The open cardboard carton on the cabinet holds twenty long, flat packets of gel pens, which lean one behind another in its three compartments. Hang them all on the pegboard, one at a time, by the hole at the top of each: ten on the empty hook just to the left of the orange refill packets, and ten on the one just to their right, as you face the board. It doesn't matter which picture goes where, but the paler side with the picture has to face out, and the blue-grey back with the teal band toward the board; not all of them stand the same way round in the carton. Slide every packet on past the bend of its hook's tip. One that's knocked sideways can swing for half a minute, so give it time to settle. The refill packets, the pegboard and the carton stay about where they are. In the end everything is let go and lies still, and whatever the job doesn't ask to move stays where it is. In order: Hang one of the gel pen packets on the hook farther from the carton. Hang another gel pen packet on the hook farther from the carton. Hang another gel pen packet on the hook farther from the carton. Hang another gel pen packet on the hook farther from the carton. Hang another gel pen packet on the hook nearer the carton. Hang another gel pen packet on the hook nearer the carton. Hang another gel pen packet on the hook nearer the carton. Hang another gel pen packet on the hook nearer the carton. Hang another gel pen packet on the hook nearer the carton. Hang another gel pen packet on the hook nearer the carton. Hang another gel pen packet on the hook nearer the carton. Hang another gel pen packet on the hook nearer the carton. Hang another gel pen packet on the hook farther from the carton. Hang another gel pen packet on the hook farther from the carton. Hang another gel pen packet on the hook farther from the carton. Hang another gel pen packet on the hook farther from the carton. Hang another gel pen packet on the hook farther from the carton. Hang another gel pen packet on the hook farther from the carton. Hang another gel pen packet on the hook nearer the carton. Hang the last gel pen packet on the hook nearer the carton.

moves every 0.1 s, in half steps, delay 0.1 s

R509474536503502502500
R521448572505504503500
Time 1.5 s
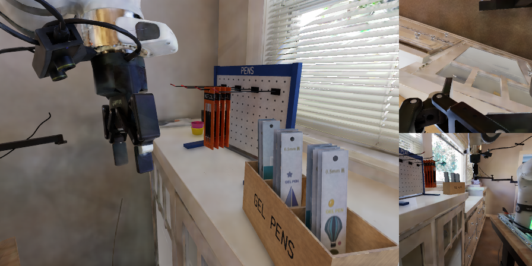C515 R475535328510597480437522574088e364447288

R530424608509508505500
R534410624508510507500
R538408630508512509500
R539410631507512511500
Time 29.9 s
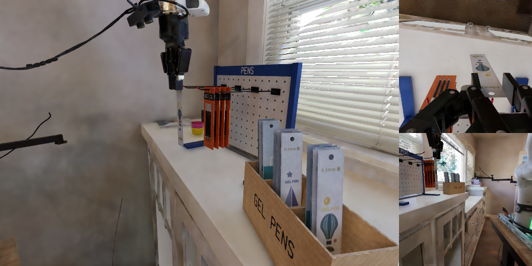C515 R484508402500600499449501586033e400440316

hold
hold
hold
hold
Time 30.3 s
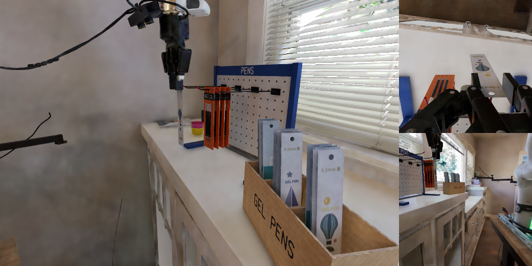C515 R484509402500600500449500586033e400440317

R503502502
R510502503
R515502506
R515500506
R512498507
R509496505
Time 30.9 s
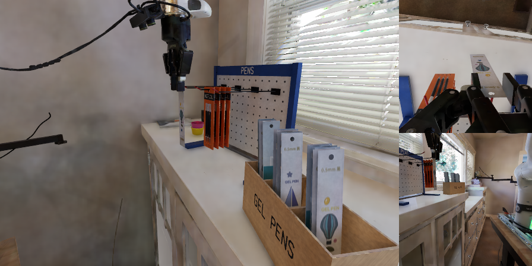C515 R485509403500600500450500586033e400440317

R507494504
R505494503
R505494503
R503496502
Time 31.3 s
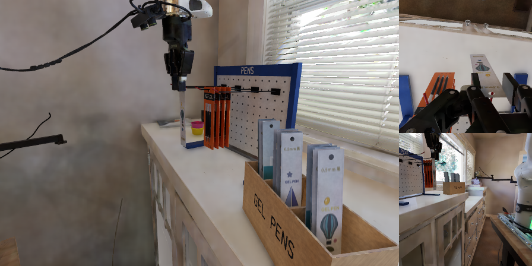C515 R486509403500600500450500586033e401440318

hold
hold
hold
R504502500
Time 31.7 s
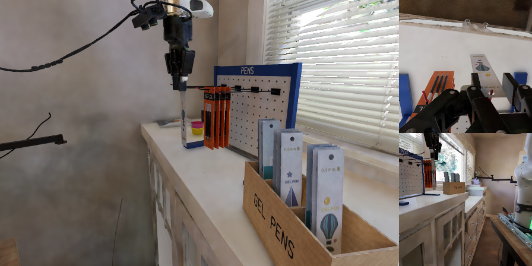C515 R486509404500600500450500586033e402440318

R511506504
R517510507
R522512510
R523510511
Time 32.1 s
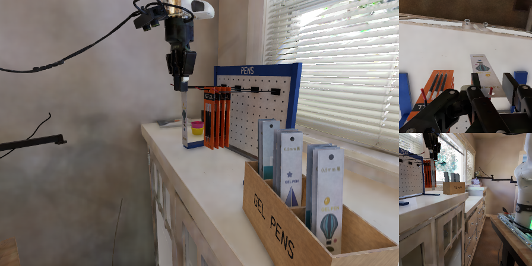C515 R487510405499600500450500586033e403440319

R524508510
R524506510
R523504509
R523504509
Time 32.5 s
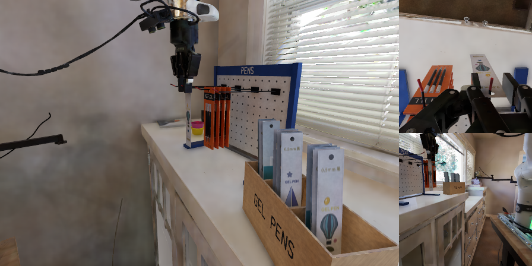C515 R490511407499600500450499587033e406441321

R521504508
R517504503
R512504500
R506504497
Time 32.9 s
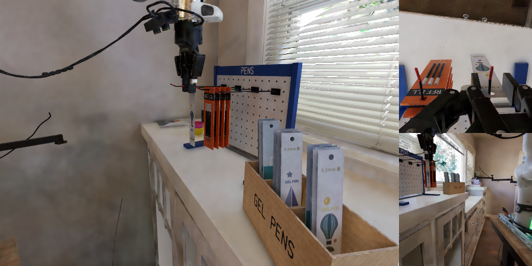C515 R492511408499600501450499587033e407442323

R503502495
R501502494
R501500494
R501500494
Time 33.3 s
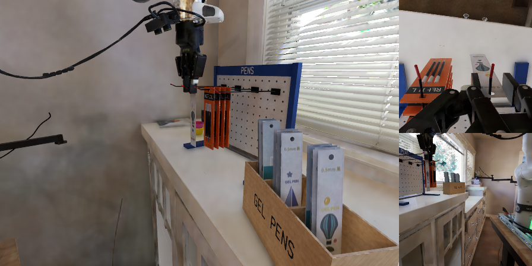C515 R493511408499600501449499586033e408442323

R500500496
hold
hold
hold
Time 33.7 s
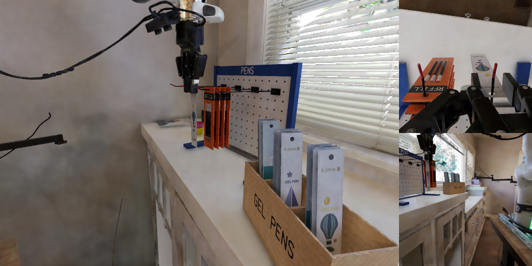C515 R493511408500600500449500586033e408442323

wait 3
R497500501500500500517
R497500501500500500517
R497500501500500500517
R497500501500500500509
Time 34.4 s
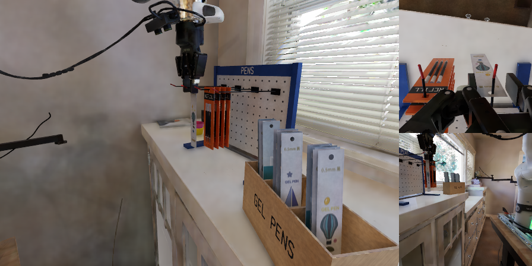C515 R493511408500600500449500586049e408442323

hold
hold
hold
hold
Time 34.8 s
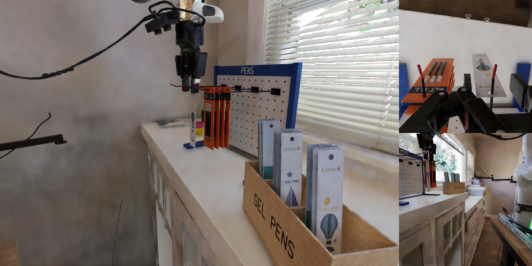C515 R493511408500600500449500586050e408442323

hold
hold
hold
R501480498
R501460498
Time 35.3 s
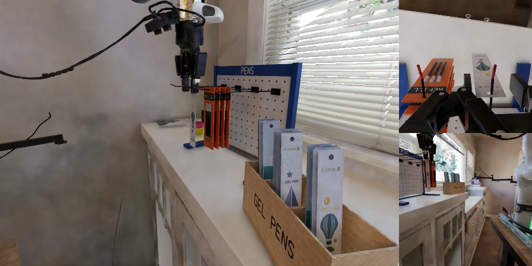C515 R493511408500600500449500586050e408442323

R501434498
R502414501
R515432474500490500521
R527458449497478501521
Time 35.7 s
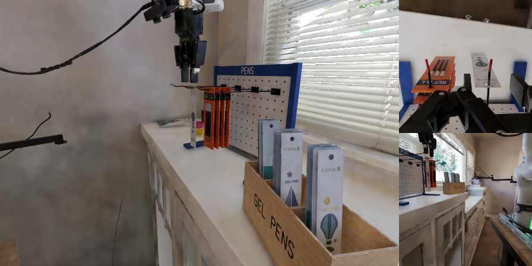C515 R493501407500600499448500586051e408442323

R541484425496470502519
R537498432496474502510
R539500428497474501500
R537500424497470501500
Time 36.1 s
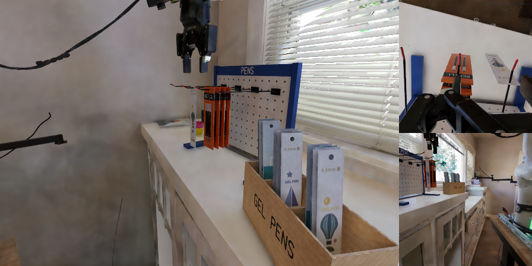C515 R498499397499600497438502578071e408442321

R536500414496466502500
R529500427497474501500
R528502424497472501500
R527504421497470501500
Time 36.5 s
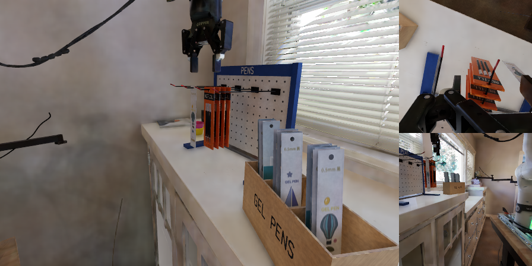C515 R504499386499600495427503569071e409442320

R531504411496466502500
R524504426498472503500
R528504424498472503500
R529504422497470501500
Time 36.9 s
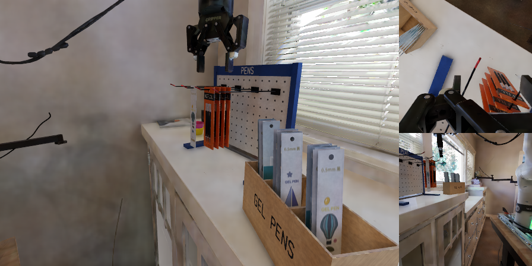C515 R509499375498600493418502557071e409441318

R534504413497466501500
R525502429497472501500
R527502426497472501500
R528504424497470501500
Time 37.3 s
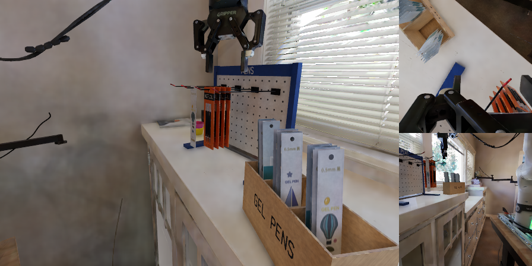C515 R514499364498600490411503545071e409441316

R533504415497466501500
R527504430499472502500
R530508428499472502500
R532512426497472501500
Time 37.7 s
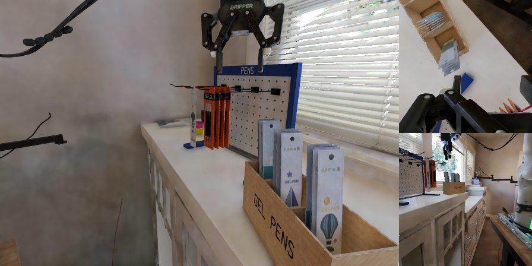C515 R519499353498599488405502532071e410441315

R538514418497468501500
R533514436498476499500
R537522436500476500500
R543528435499474497500
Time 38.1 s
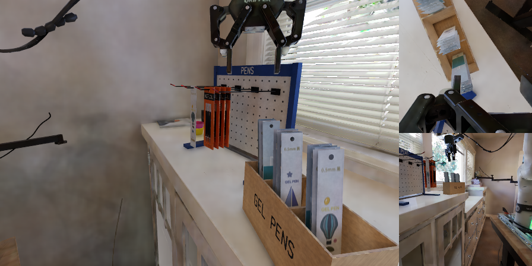C515 R522500341498599486402501520071e410441313

R550536425499472497500
R544530444499478497500
R543534442499478497500
R547534439499476497500
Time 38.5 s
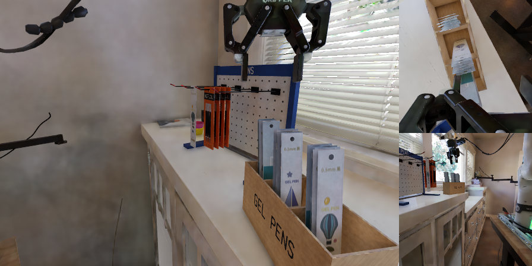C515 R527503331499599484400500509071e412442312

R550538430499474497500
R553542420499472497500
R555544417499472497500
R554544418499472497500
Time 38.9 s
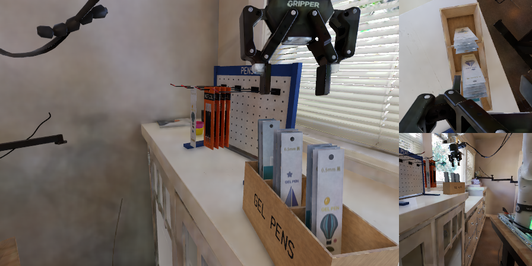C515 R532507320500599483400499496071e414442312

R542534443499480497500
R534542457499484497500
R530546469500488496500
R527550474500490496500
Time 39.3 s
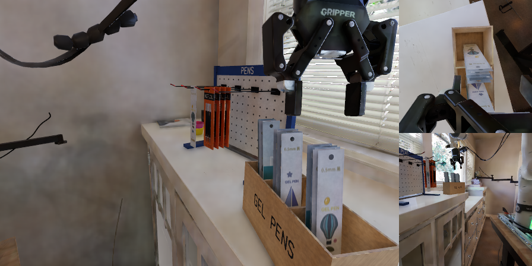C515 R536512312500598482401498488071e416443311

R523546476500492496500
R518542481500494496500
R517538487501496494500
R515534490503496495500
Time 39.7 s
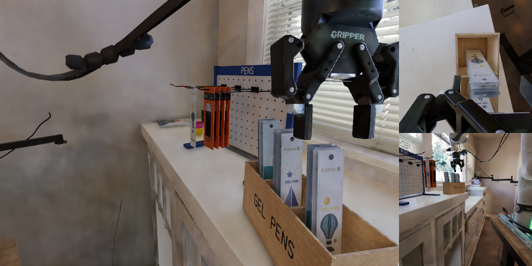C515 R537518309500598481401498485071e418443311

R515532490503496495500
R512530491503498495500
R514528492
R514528492
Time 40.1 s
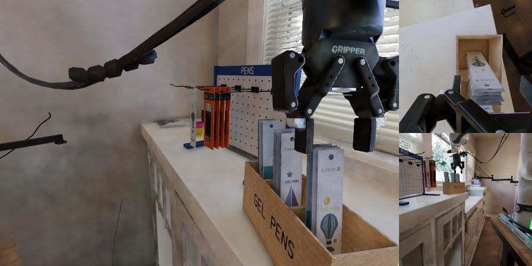C515 R538521309501598481401498485071e418443311

R513524494
R513520494
R512514495
R514512496
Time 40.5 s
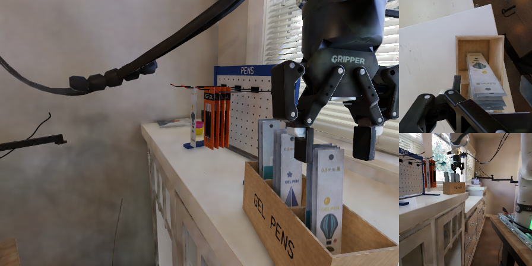C515 R538523308501598481401498485071e418443311

R514510496
R509510496
R505506499
R503504502
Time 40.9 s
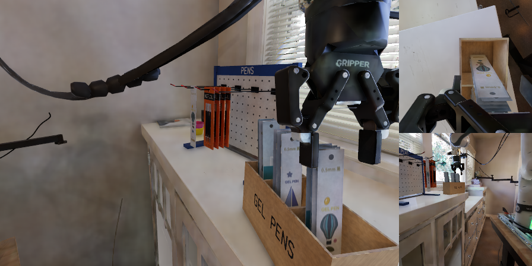C515 R539524307503598482401500484071e418443311

R501500505
R499500506
R499500506
R499500506
R499500506
R500500504
hold
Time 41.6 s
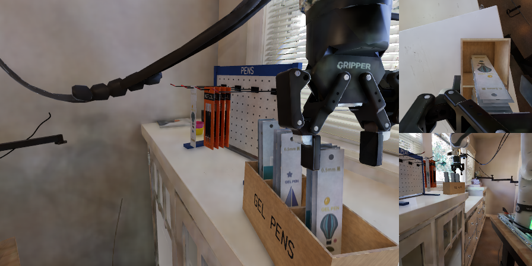C515 R539524308503598482401500484071e418443311

hold
hold
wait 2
R500500500
R499500502500500500460
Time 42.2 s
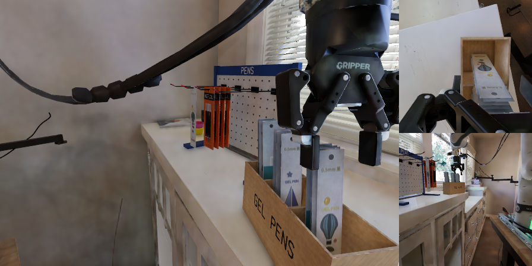C515 R539524308503598483401500484071e418443311

R499500502500500500460
R500500500500500500460
R500500500500500500460
R500500500500500500469
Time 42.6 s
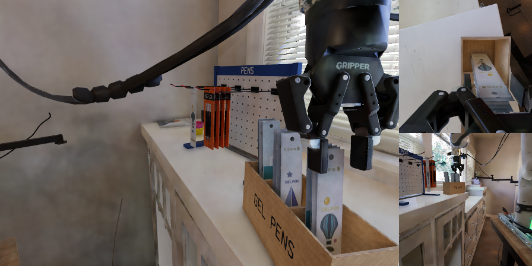C515 R539524308503598483401500484046e418443311

R500500500500500500478
R500500500500500500486
R500500500500500500486
R500500500500500500486
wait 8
R499486497
R499472497
R499424502
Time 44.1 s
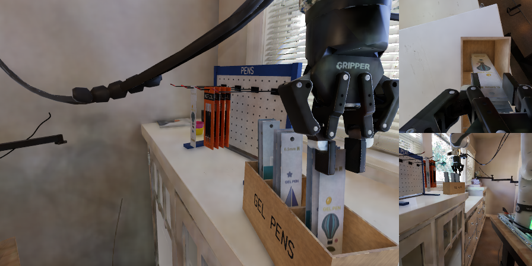C515 R539524308503598483401501484033e418443311

R496380507
R493392508
R493422508
R491462504
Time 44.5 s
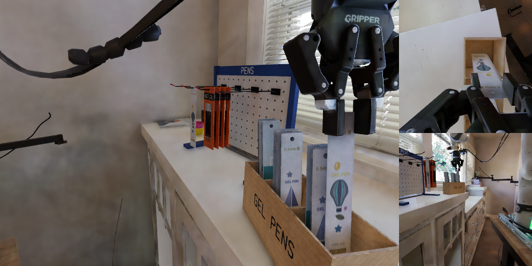C515 R540510309505598483401502484033e417443311

R493488500
R493496500
R493496500
R497496501
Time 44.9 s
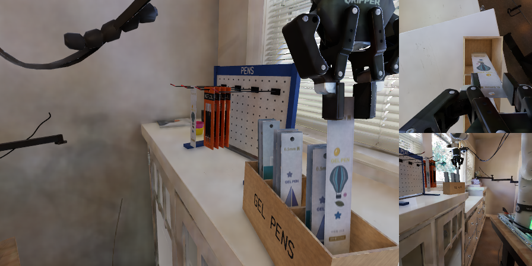C515 R539509309504599483401501484033e417443311

R500496500
hold
hold
hold
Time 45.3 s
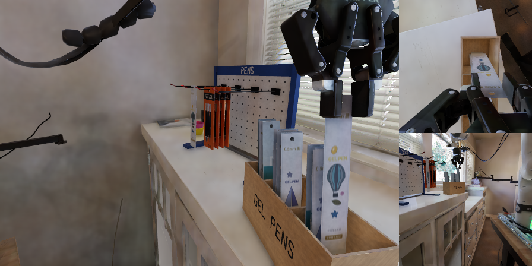C515 R539509309503598483401500484033e417443311

hold
hold
R498452503
R497406510
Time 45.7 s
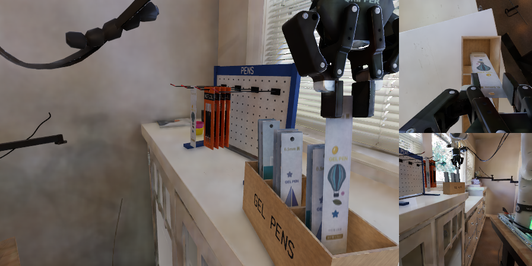C515 R539508309503598483401500484033e417443311

R471398506499510497490
R449412500500522496490
R439444494500526496490
R420468495500532493490
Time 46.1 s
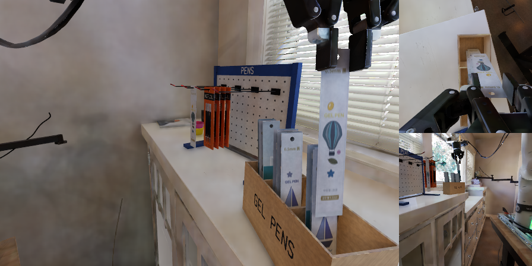C515 R535495310502599483400500490033e415442310

R406482499500538493490
R405494500498536492490
R409504521497534494490
R418514542497532494490
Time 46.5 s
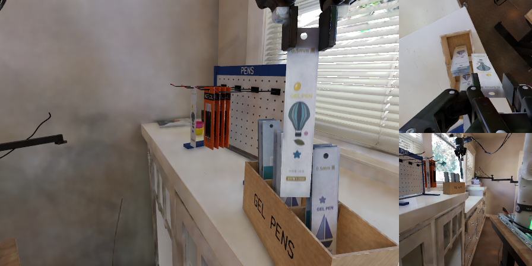C515 R525491312501599486400502507033e407441308

R423520562497532494490
R441520546496524495490
R444520548497522494490
R445520551499524495490
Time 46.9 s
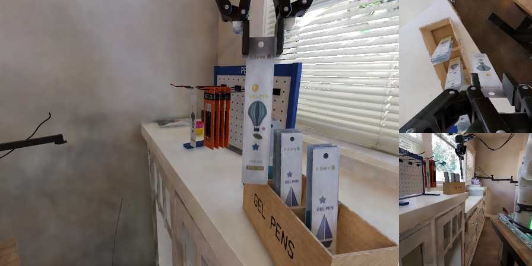C515 R517493322500599486402502519033e401439307

R441522563499528495490
R449518552500522496490
R448520558501524494490
R445520563503526495490
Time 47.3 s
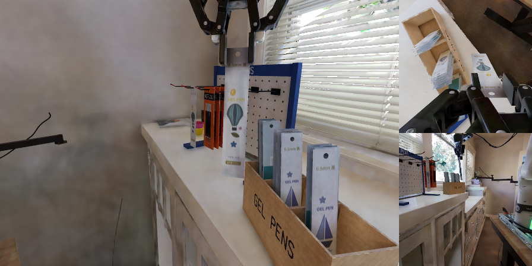C515 R511495331499599486404503529033e398439307

R440522572506528494490
R449518556504522493490
R448520558504524493490
R449522560504526493490
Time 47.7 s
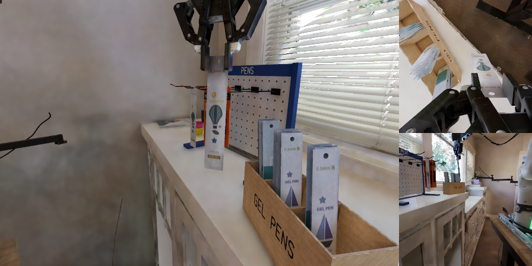C515 R505497341498599488408503539033e395439307

R446524573504528493490
R458522557504522493490
R459522559505524491490
R457522563505526491490
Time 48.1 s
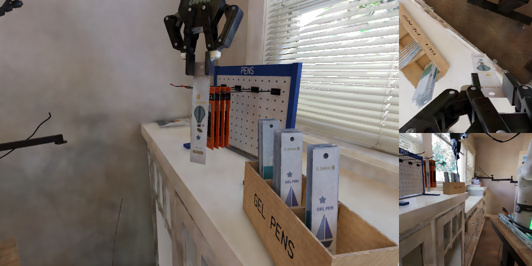C515 R499499351496599490412502548033e393439307

R452524571505530491490
R458520557503524490490
R457522558503524490490
R455522562505526491490
